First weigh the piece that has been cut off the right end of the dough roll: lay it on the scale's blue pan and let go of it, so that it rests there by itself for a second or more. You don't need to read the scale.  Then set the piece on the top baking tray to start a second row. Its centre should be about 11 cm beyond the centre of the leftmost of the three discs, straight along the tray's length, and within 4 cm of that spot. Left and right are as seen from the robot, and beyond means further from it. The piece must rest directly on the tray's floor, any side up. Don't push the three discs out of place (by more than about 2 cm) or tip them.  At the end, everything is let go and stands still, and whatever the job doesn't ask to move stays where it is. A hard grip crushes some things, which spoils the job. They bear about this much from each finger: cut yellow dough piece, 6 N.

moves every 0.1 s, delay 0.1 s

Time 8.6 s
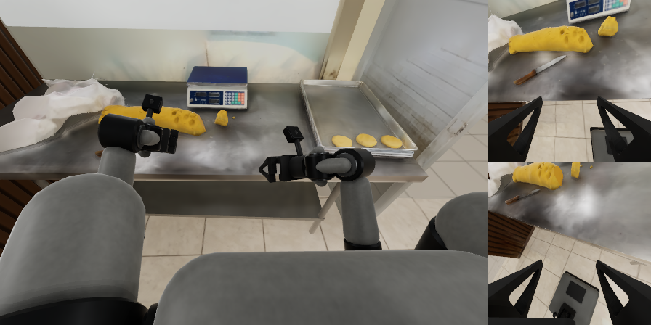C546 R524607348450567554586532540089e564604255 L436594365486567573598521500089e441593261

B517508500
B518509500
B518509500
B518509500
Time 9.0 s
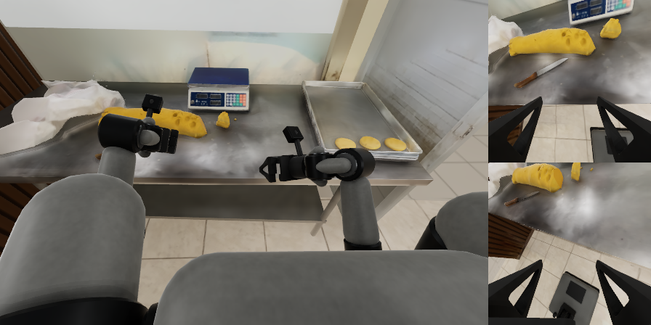C546 R524607348450567554586532540089e564604255 L436594365486567573598521500089e441593261

B518509500
B518508500
B518508500
B518508500
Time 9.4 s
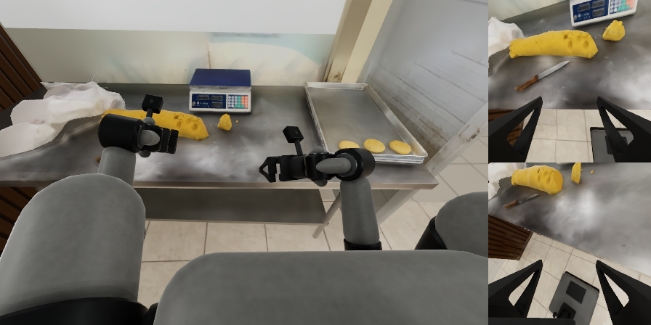C546 R524607348450567554586532540089e564604255 L436594365486567573598521500089e441593261

B518509500
B518509500
B518509500
B518509500
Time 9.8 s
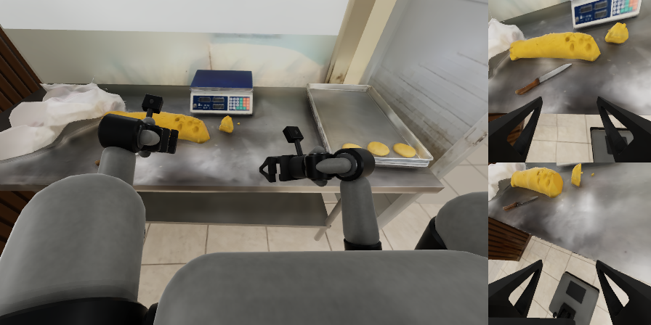C546 R524607348450567554586532540089e564604255 L436594365486567573598521500089e441593261

B518508500
B518508500
B518508500
B517509500
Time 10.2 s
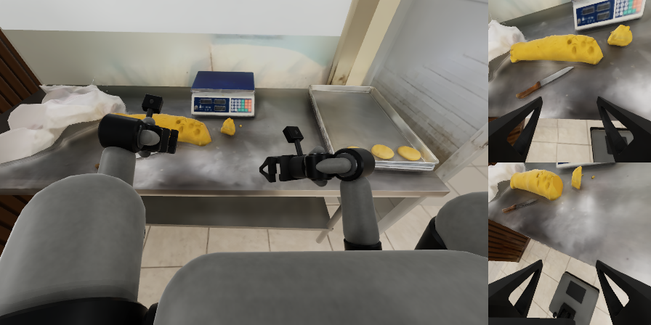C546 R524607348450567554586532540089e564604255 L436594365486567573598521500089e441593261

B517509500
B517509500
B518509500
B518508500
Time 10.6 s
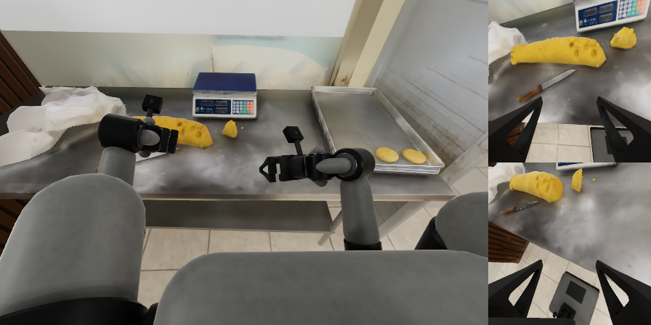C546 R524607348450567554586532540089e564604255 L436594365486567573598521500089e441593261

B518508500
B518508500
B518509500
B518509500
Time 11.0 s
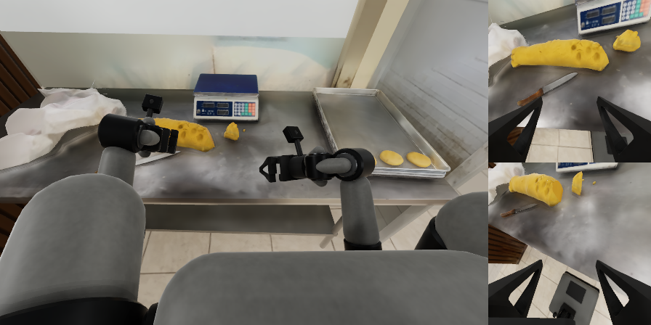C546 R524607348450567554586532540089e564604255 L436594365486567573598521500089e441593261

B518509500
B518509500
B518508500
B518508500
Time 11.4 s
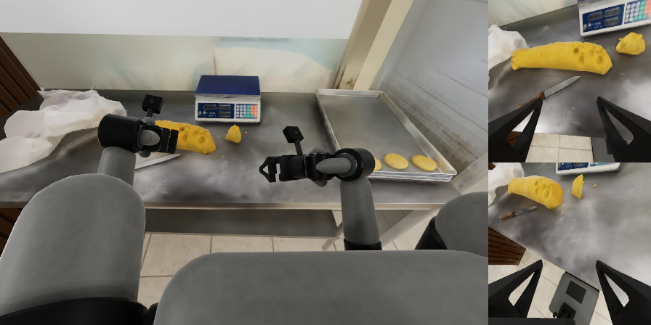C546 R524607348450567554586532540089e564604255 L436594365486567573598521500089e441593261

B518508500
B518509500
B518509500
B518509500
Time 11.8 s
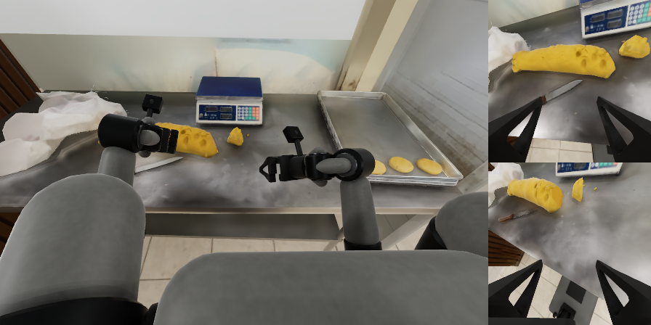C546 R524607348450567554586532540089e564604255 L436594365486567573598521500089e441593261

B518509500
B517508500
B517508500
B517508500
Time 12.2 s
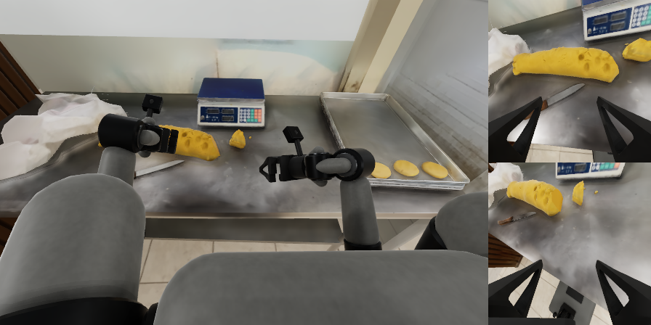C546 R524607348450567554586532540089e564604255 L436594365486567573598521500089e441593261

B518509500
B518509500
B518509500
B518509500
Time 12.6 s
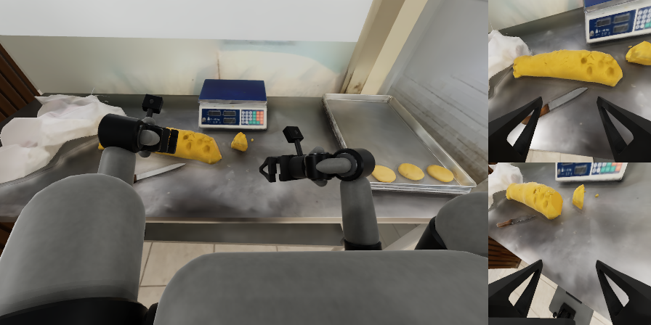C546 R524607348450567554586532540089e564604255 L436594365486567573598521500089e441593261

B518509500
B518508500
B518508500
B518508500
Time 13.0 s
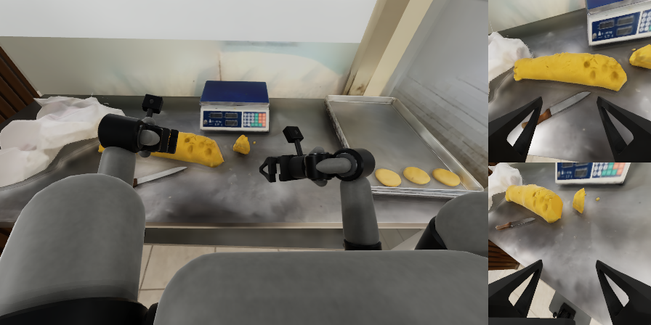C546 R524607348450567554586532540089e564604255 L436594365486567573598521500089e441593261

B518509500
B518509500
B518509500
B518509500
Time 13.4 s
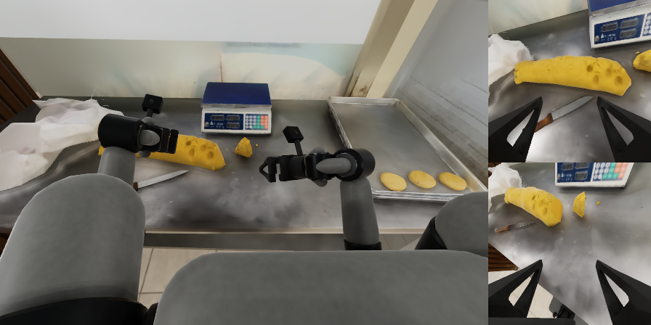C546 R524607348450567554586532540089e564604255 L436594365486567573598521500089e441593261

B518508500
B518508500
B518508500
B517509500
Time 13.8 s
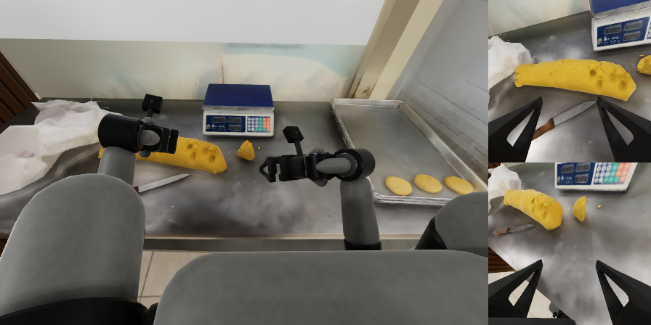C546 R524607348450567554586532540089e564604255 L436594365486567573598521500089e441593261

B517509500
B517509500
B518509500
B518508500
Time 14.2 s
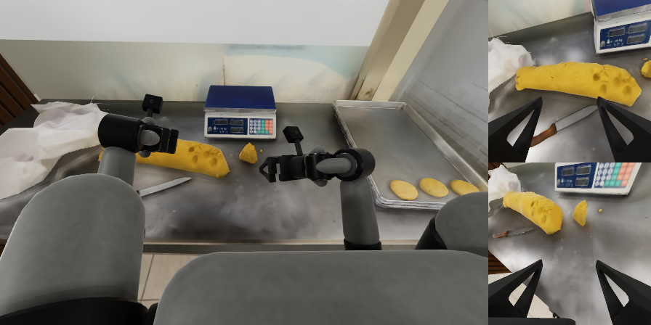C546 R524607348450567554586532540089e564604255 L436594365486567573598521500089e441593261

B518508500
B518508500
B518509500
B518509500
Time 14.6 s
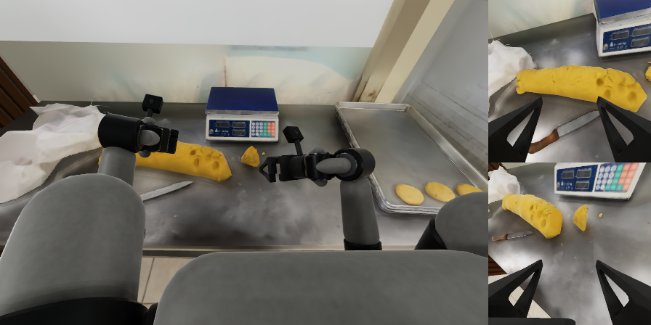C546 R524607348450567554586532540089e564604255 L436594365486567573598521500089e441593261

B518509500
B518509500
B518508500
B518508500
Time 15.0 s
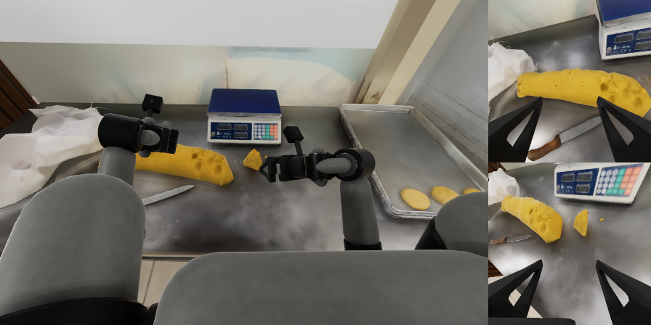C546 R524607348450567554586532540089e564604255 L436594365486567573598521500089e441593261

B518508500
B518509500
B518509500
B518509500
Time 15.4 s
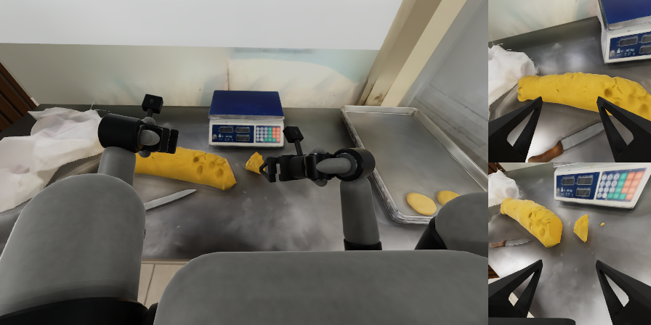C546 R524607348450567554586532540089e564604255 L436594365486567573598521500089e441593261

B518509500
B518508500
B517508500
B517508500
